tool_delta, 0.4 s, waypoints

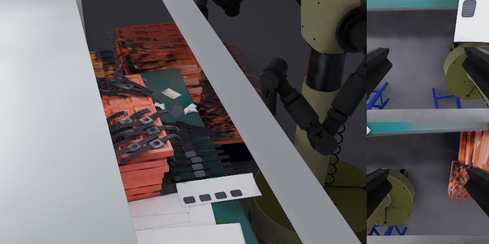R 78 1171 2229, -1 100 2, -19 -2 98, 78. L 272 1178 1393, 5 100 -2, -24 4 97, 78. Base. Camera 1364, 0 58 82, 100 0 0

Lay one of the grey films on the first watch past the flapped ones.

R500500500 B511484500
